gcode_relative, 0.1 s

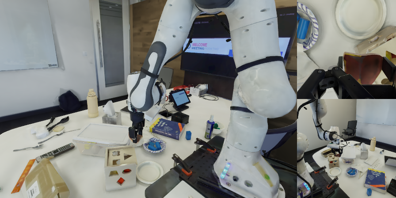R 422 139 193, -2 -4 -100, -44 90 -3, 65. Camera -99 561 659, 68 -64 -34, -67 -74 3

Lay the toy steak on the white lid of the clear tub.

G91 G1 X13.7 Y1.6 Z-0.2 A0.0 B0.0 C0.0 S25.2
